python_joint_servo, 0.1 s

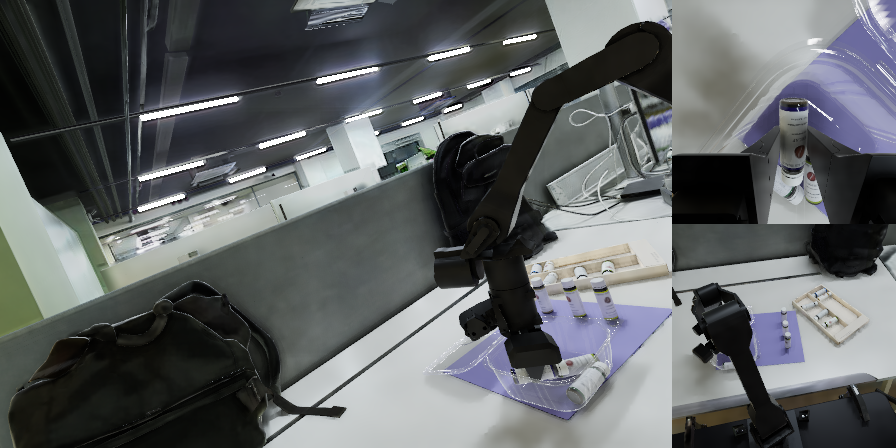R joints 20 117 69 -37 -2 -20, 344 132 41, 7 6 -100, 65 -76 0, 20. Camera -24 583 398, 86 -51 -6, -49 -78 -38
arm.servo_j([0.354, 2.048, 1.206, -0.643, -0.030, -0.354])
arm.gripper.move(0.020)

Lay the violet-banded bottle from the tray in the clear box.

arm.servo_j([0.354, 2.068, 1.195, -0.612, -0.029, -0.348])
arm.gripper.move(0.015)
